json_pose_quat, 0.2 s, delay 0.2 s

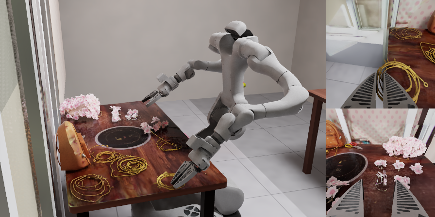R 400 -347 107, 83 -3 -56, -3 -100 0, 85. L 533 500 48, 75 5 -67, 7 -100 0, 17. Camera 993 1630 821, -32 -88 -34, -94 34 0
{"right": {"position": [0.400, -0.347, 0.107], "rotation": [0.007, 0.882, -0.015, 0.471], "gripper": 0.085}, "left": {"position": [0.533, 0.500, 0.048], "rotation": [0.013, -0.912, -0.032, -0.409], "gripper": 0.017}}

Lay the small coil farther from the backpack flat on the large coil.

{"right": {"gripper": 0.086}, "left": {"position": [0.528, 0.498, 0.059], "rotation": [0.012, -0.914, -0.031, -0.405], "gripper": 0.000}}
